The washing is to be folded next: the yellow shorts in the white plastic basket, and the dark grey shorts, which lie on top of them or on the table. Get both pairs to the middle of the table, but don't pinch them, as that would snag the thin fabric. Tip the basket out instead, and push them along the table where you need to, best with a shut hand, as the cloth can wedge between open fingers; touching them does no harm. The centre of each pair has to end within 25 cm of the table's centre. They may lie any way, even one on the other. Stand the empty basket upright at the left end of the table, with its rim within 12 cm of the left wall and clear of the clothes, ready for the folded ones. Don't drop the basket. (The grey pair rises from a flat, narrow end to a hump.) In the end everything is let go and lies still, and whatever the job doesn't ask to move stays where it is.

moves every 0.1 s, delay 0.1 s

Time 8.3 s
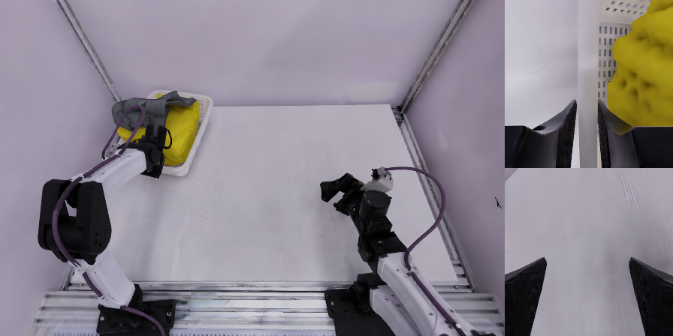C556 R557680350491534594582556487089 L409691376446574540519465592016

L500500501499500500489
L500500501499500500489
L500501501499500500489
L501493500500500500490
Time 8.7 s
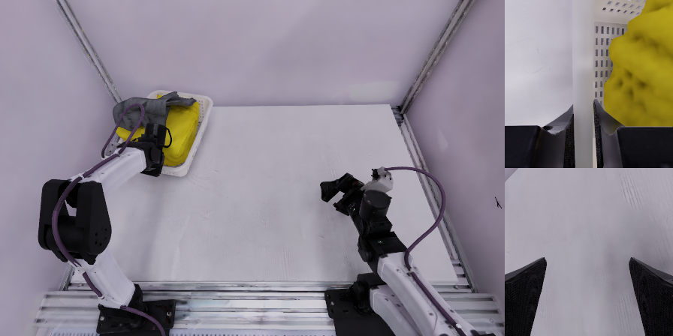C556 R557680350491534594582556487089 L410691376447575540519465592012

L502485499501500500490
L504473494505500499490
L507462490509500498490
L509451486513500498490
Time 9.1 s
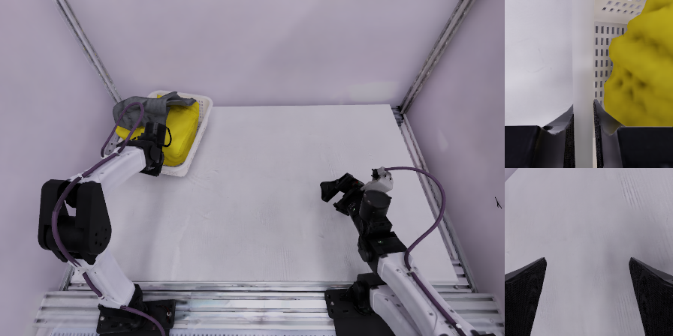C556 R557680350491534594582556487089 L410689376447575539519466592012

L510443484518499497490
L510453492517499497490
L507467499514498498490
L505473513516497497490
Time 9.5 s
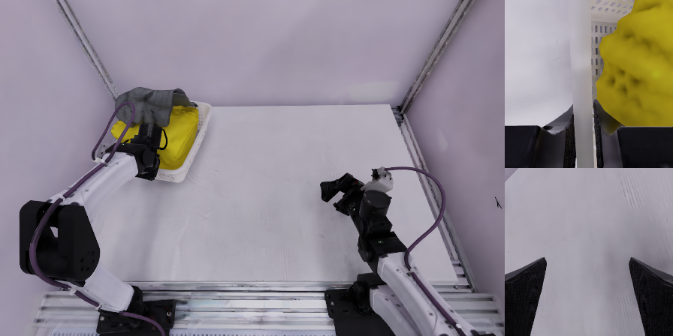C556 R557680350491534594582556487089 L411681367448575541521465591012

L504473519517497497490
L503473519517496497490
L503473519517496497490
L503474519517497497490
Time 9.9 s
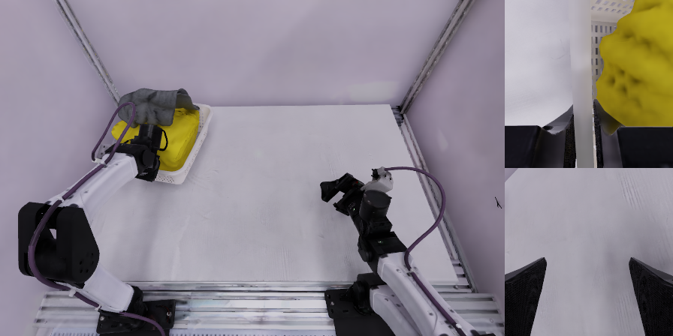C556 R557680350491534594582556487089 L412681366448575540522466591012

L503474519517497497490
L502476520516497497490
L502481521514497498490
L501487520512498499490
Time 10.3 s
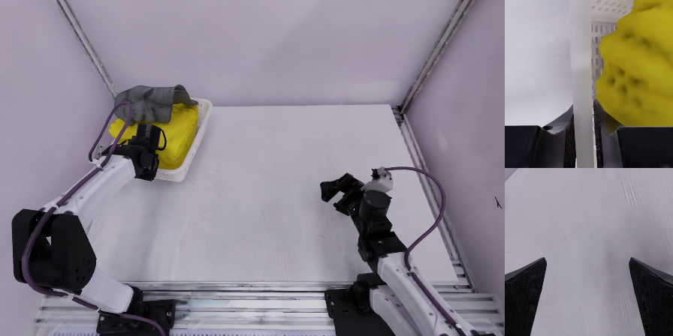C556 R557680350491534594582556487089 L412677367449574544520460589012

L500492516508499500490
L500495512505499500490
L500497508503500501490
L500499505
